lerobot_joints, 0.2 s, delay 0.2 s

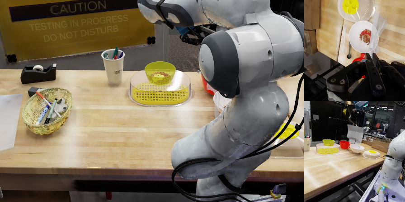R joints 2 -30 0 -132 -31 99 9, 393 -117 316, -1 -51 -86, 3 86 -51, 8. Camera -654 353 917, 78 -21 -59, -26 -97 0
{"j1.pos": 1.8, "j2.pos": -30.2, "j3.pos": 0.2, "j4.pos": -131.5, "j5.pos": -30.7, "j6.pos": 98.7, "j7.pos": 8.9, "grip.pos": 10}

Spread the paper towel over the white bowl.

{"j1.pos": 0.0, "j2.pos": -33.0, "j3.pos": -12.8, "j4.pos": -130.1, "j5.pos": -36.1, "j6.pos": 107.2, "j7.pos": -13.7, "grip.pos": 0}
